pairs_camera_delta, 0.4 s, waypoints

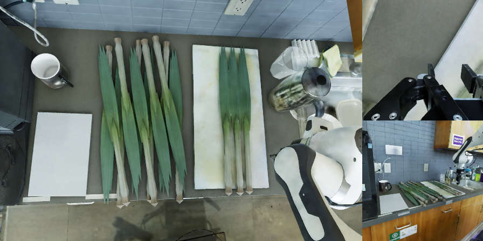R 323 112 833, -16 19 97, -87 44 -23, 42. Camera 998, 14 -18 -97

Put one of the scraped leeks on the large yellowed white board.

position x=-147 y=-70 z=-5 rotation rx=-0.3 ry=+2.2 rz=+6.9 grip=+1
